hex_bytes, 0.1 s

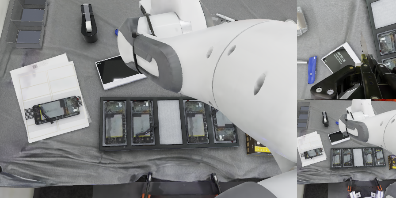R 82 674 383, 3 100 4, -28 5 -96, 7. Camera 899, 6 93 35, 100 -7 0

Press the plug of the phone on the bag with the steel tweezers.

8AB7B38057FE80B7DCFFF
